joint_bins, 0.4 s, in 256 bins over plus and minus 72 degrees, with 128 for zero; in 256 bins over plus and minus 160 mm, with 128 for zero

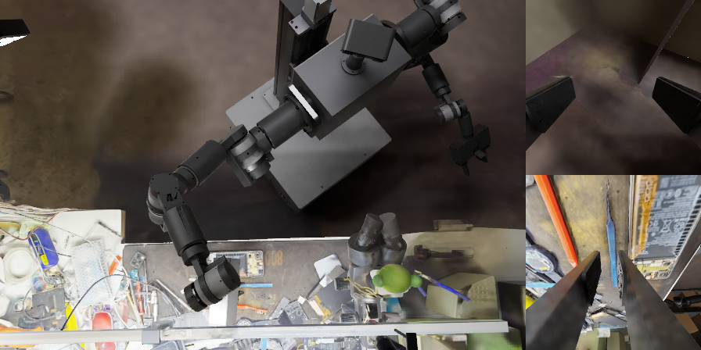R joints 65 33 125 62 126 -100 -55, 372 -620 44, 16 17 -97, -77 64 -1, 16. L joints -79 -90 106 -102 19 44 -21, 578 396 -436, 76 -1 -65, -2 -100 -1, 86. Torso joints 342. Base. Head -52 25. Camera 329 -507 1181, -15 11 -98, 60 80 0

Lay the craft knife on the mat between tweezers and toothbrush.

154 121 111 132 107 132 157 47 128 128 128 128 128 128 128 255 128 128 128 128 128 128
